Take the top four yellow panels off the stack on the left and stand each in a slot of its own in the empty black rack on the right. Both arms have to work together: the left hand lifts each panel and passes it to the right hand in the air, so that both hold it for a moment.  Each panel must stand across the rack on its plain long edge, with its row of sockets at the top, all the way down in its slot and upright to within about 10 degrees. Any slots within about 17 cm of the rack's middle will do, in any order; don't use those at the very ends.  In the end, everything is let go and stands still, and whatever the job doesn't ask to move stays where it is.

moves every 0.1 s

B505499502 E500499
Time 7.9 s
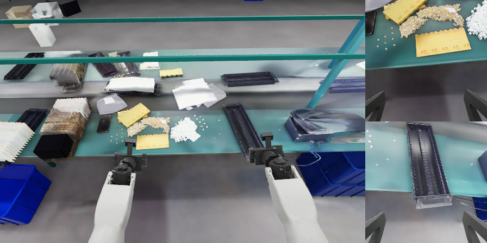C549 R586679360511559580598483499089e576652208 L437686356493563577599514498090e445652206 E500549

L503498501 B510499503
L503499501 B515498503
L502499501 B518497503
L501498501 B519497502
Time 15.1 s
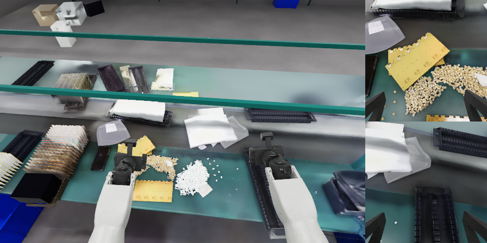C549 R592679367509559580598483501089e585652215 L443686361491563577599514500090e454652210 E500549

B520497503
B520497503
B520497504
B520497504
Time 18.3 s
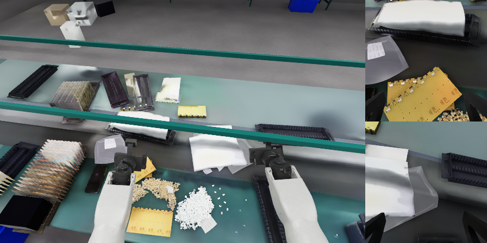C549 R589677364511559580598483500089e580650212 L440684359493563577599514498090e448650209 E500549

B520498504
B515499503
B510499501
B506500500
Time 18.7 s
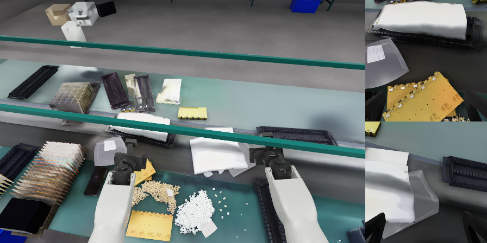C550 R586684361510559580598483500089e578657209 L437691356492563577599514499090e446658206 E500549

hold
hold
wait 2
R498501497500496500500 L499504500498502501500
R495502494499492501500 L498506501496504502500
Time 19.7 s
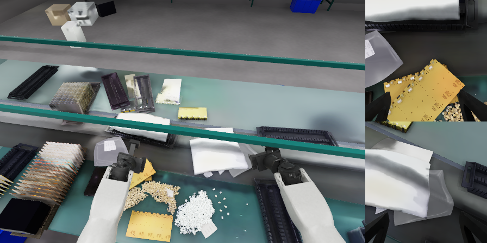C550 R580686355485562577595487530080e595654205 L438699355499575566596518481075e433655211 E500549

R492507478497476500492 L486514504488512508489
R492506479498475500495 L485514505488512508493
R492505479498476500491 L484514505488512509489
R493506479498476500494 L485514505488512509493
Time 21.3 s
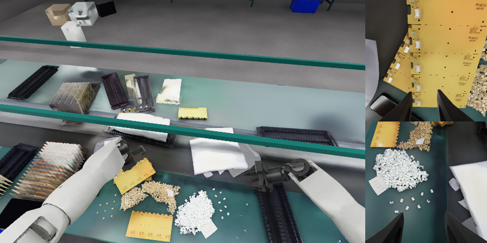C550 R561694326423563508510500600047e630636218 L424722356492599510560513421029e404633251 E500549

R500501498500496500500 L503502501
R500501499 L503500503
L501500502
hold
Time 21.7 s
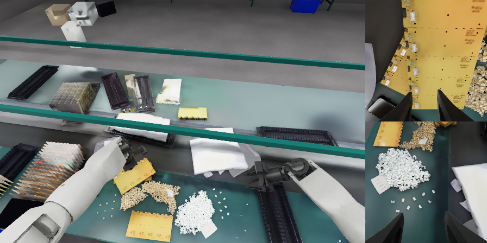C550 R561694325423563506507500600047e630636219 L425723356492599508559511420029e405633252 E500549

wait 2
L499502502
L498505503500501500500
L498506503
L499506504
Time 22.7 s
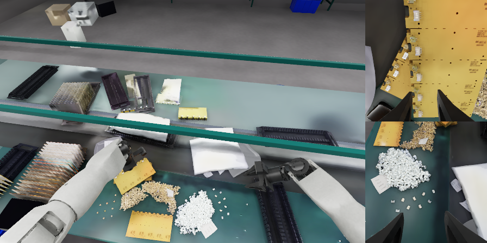C550 R561694325423564506507500600047e630636219 L423727357493599509558512420029e408633254 E500549

L497505503e508506498
L498505504501501499500e509506499
L499506501
L501510497
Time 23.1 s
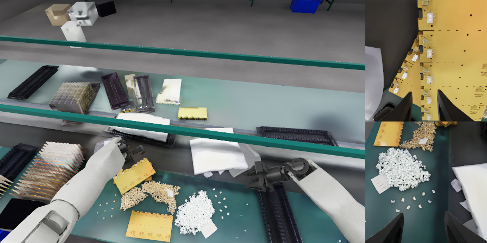C550 R561694325423564506507500600047e630636219 L422728360493599512558513420029e410634254 E500549

L500510498500500499500
L499508501
L500508501
L500508501
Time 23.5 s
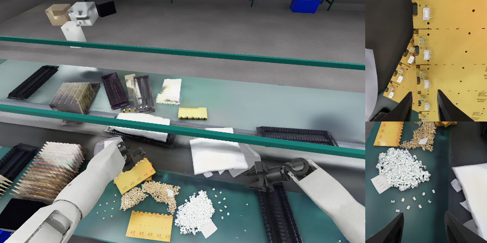C550 R561694325423564506507500600047e630636219 L421732360494599511558512419029e412635254 E500549

L500506501
L501505502
L501504503
L501504503
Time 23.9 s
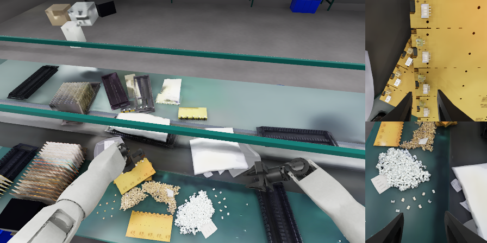C550 R561694325423564506507500600047e630636219 L421734360494599511558512419029e413636255 E500549

L502504502
L501503502
L501502502
L501502502
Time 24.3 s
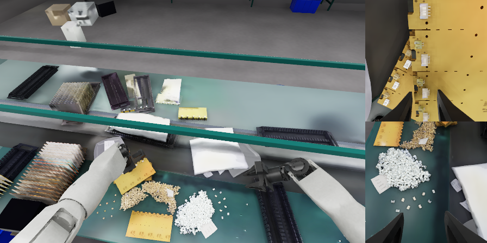C550 R561694325423564506507500600047e630636219 L421736360494599511558512419029e415636256 E500549

L501502502e506504499
L501502502e506504499
L502503500
L502505498
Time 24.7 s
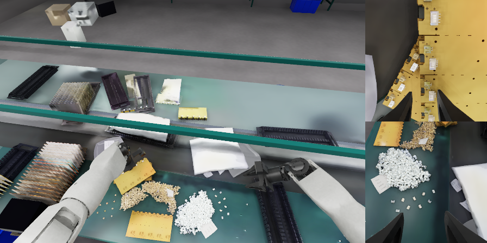C550 R561694325423564506507500600047e630636219 L421735362495599512558513420029e416636257 E500549

L501505498
L501505499
L501504499
L500500500
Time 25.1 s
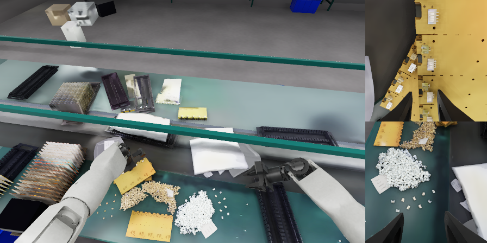C550 R561694325423564506507500600047e630636219 L421736361495599511559512420029e417636257 E500549

hold
hold
hold
L500501499500500500472
L500502499500500500472
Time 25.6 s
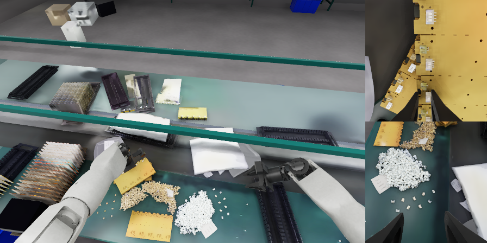C550 R561694325423564506507500600047e630636219 L421736361495599511558512420010e417636257 E500549

L500501499500500500486
L500501500500500500495
L500501500500500500495
L500501499500500500495
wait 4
L503491498501500500495
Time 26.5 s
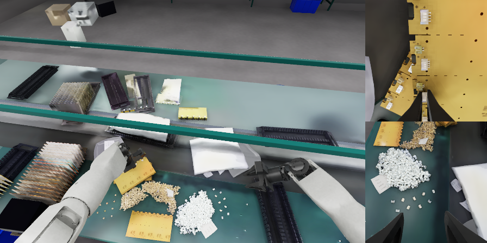C550 R561694325423564506507500600047e630636219 L421736362495599512558512420006e416637256 E500549

L507481496502501501495
L521474489507503502495
L529469487512504503495
L545474480516507505495
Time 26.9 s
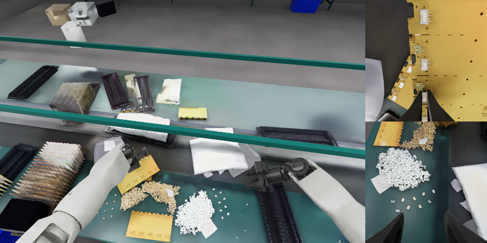C550 R561694325423564506507500600047e630636219 L430725359491596525554526420006e411639245 E500549

L554481475518508506495
L562484473520509505495e513524449
L567484472520509504495e521524450
L567481475522508505495e525523452
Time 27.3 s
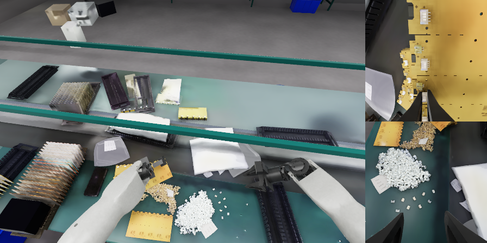C550 R561694325423564506507500600047e630636219 L451718352487584553540553426006e414646228 E500549

L569481473521509505495
L567482474520509505495
L563482476520508505495
L559479479520507505495e536514463
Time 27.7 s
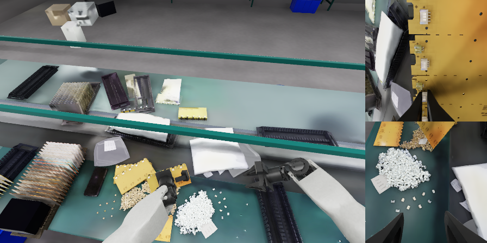C550 R561694325423564506507500600047e630636219 L476710343488562577525577442006e423652213 E500549

L560479479520508505495e540513465
L564480477520508505495
L566483475519509505495
L561481479521508505495e538506477
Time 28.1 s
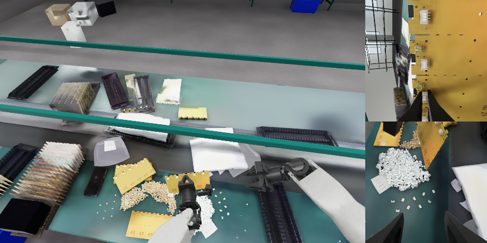C550 R561694325423564506507500600047e630636219 L501701335496535594512593466006e436656203 E500549

L556480482521507505495e541506479
Re500500500 L534490488511503503495e522503492
L533493489508504502495
Re500500500 L514494498506502502495e500500507
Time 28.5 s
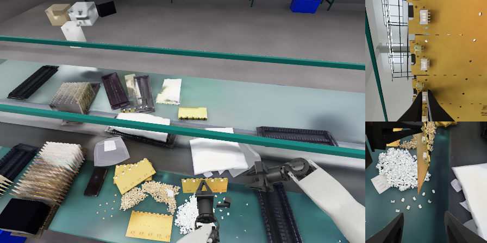C550 R561694325423564506507500600047e630636219 L518697327502518598506598482006e445657198 E500549

Re500500500 L500493506504500502495e493500513
L513490502507502502495
Re500500500 L511489502507501502495e499500512
Re500500500 L508494502503500501495e496500513
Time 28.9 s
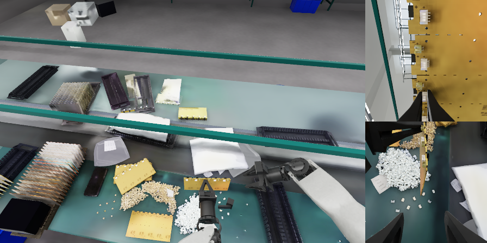C550 R561694325423564506507500600047e630636219 L521696327504511599503599489006e444657201 E500549

R495504500 L512494500504501501495
R495504500e497502502 L507490504505501502495e498500512
R491507500 L511491502506501503495
R493504501e495504502 L509493501504501502495e498500511
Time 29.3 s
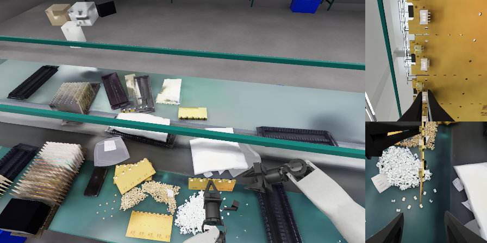C550 R560696325424564505507500600047e629636220 L526694325505506600501600494006e444657204 E500549

R486509503 L507494501504501501495
R489507502e492506503 L504495503e496500511
R483511502 L505494504503500501495
R483512502 L504494505503500501495
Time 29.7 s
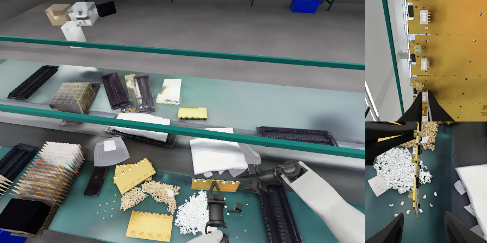C550 R556700325424564505507500600047e626638221 L529693324507502600501600498006e444657207 E500549

R482512503 L503495504
R485508502 L501496503
R490505503 L500496504
R494503502 L500496504
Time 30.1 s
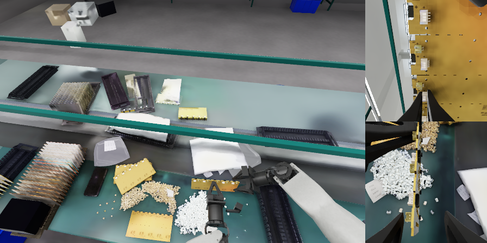C550 R551703325423564505507500600047e622640222 L529693324507502600500600498006e444657207 E500549

R496501502 L500496504
R498500502 L500495504
R498500502 L500496503
R498500502 L500498502
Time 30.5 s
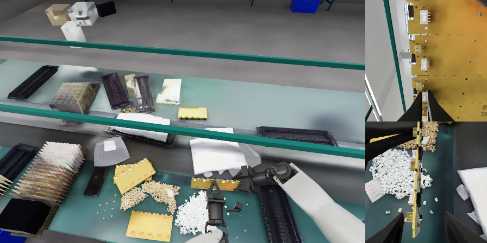C550 R551704325423564505507500600047e622641222 L529693325507501600500600499006e444657207 E500549

R498500501
R498500501
hold
hold
hold
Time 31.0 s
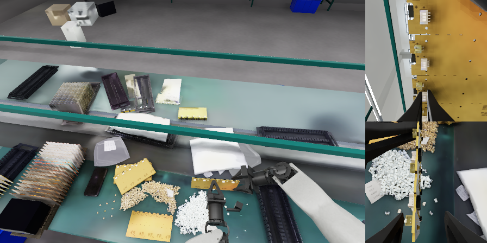C550 R551704326423564505507500600047e622641222 L529693325507501600500600499006e444657207 E500549

hold
hold
R500500497500500500477
R500500494500500500477
R500500492500500500488
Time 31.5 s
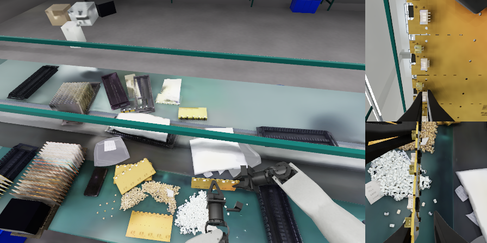C550 R550703326423564506507499600022e622641222 L529692325507501600500600499006e444657207 E500549

R500500494499500500478
R502502496499500500478
R502500499500500500490
R502500499
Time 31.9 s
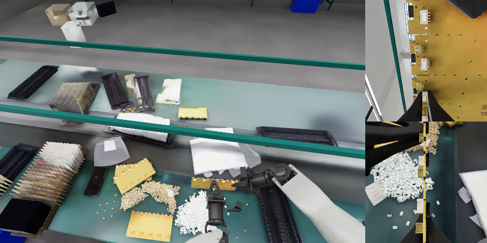C550 R549703324423563505507500600002e622641221 L529692325507501600500600499006e444657207 E500549

hold
hold
R502501500
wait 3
L500500500500500500522
L499500500500500500522
L500500500500500500517
hold
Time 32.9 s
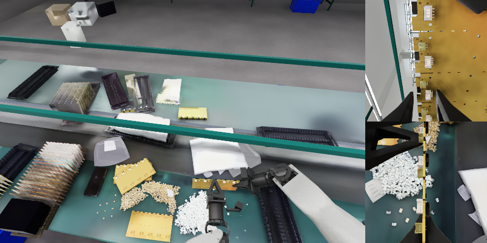C550 R550704324424564506506499600002e622641221 L529692325507501600500600499026e444657208 E500549

R498499499
R498499500
hold
Re500500501 Le496499505
Re500500501 Le493499510
L499500491
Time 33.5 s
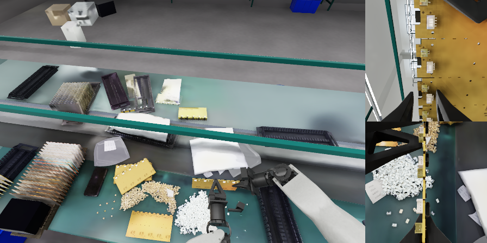C550 R550704324423564506506499600002e622641221 L530692325507501600500600499026e443657209 E500549

Re500500501 L496500492e490499502
L496502483
Re500500500 L499504486e490498500
Re500500500 L500501492e491498506
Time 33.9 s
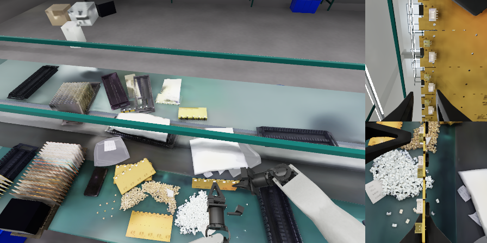C550 R550704324423564506507499600002e622641221 L529692321507500600500600500026e440657209 E500549

Re500500500 L500503496e491498512
Re500500500 Le491498515
Re500500500 L498498503e492498516
Re500500500 L499499503e493498514
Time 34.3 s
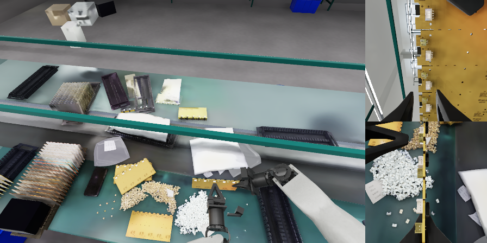C550 R550704324423564506507499600002e622641221 L529692321507500600500600500026e438656213 E500549

hold
L501502497
L501502497
hold
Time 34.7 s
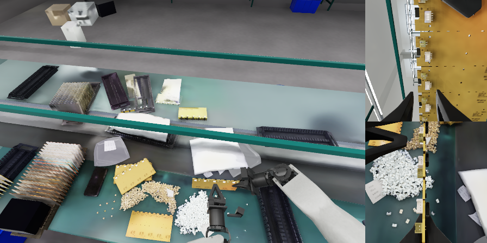C550 R550704324423564506507499600002e622641221 L529692320507501600500600499026e437656214 E500549

hold
hold
hold
hold
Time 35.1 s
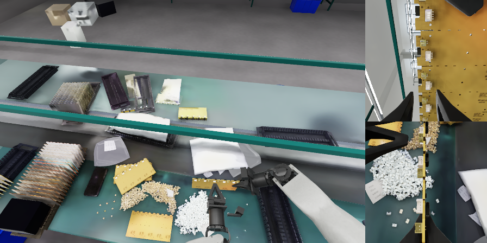C550 R550704324423564506506499600002e622641221 L529692320507501600500600499026e436656214 E500549

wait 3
R507500500 L490500498
R514501499 L480501497
R525502499501500500498 L463505497496499499500e478496477
R534502500 L451510499492497498500e474495470
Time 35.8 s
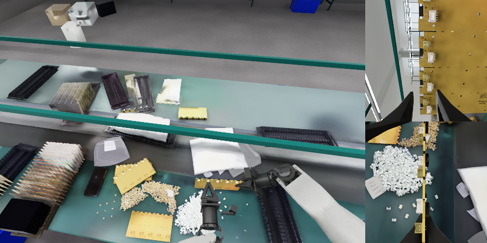C550 R555704324423564506506498600002e624639220 L519691322505503600501600497026e431655212 E500549

R542503499502500500498 L445517503486495497500
R545503499 L446523509480494495500
R546503498502500500498 L444521519478492493500e479493491
R545504498 L442514527480492493500e484494495
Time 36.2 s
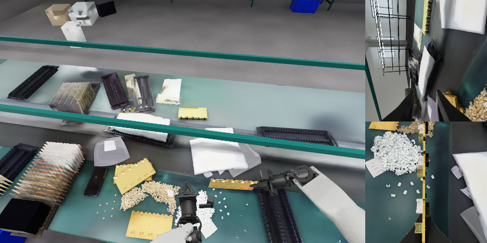C550 R572705324423563508506495600002e630635219 L496700328496530595510595470026e421652207 E500549

R545503499502500500498 L445516524479492494500
R545503499 L452522518477493493500
R545503499502500500498 L448520521477492493500e486494512
R545503499502500500498 L441513530480491494500e489494516
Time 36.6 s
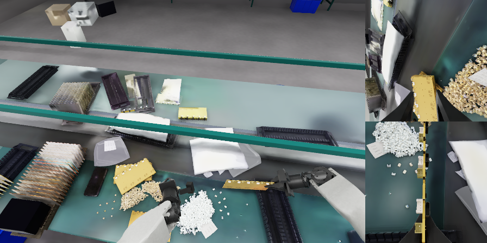C550 R589706324423563509506492600002e634632218 L476709335491561578526578442026e415649211 E500549

R545502500502500500498 L442511532481491495500
R545502500502500500498 L447519526478492494500
R545503501502501500498 L444519526478492494500
R545503502503501500498 L440515531479491494500e493490536
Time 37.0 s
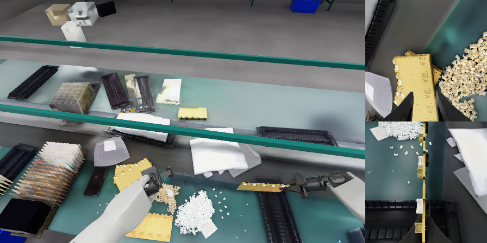C550 R606709323423562510506490599002e637629219 L455717344490584553540552425026e410646222 E500549

R543508502 L439512533479491495500e497490541
R541513501 L442514532480491495500
R532518500 L454513527482493495500
R522520500 L458511524484494495500
